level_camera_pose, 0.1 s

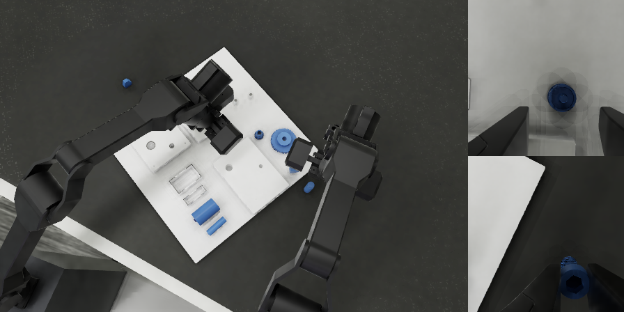R 198 834 216, 7 98 17, 91 0 -42, 9. L -49 850 347, 28 93 25, 67 0 -75, 30. Camera 897, -1 96 29, 100 1 0
R549708304507598517591500458009 L488713337528593525567500425030

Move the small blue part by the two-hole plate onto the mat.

R550712304507598517591501458003 L489716338528593525566500425029
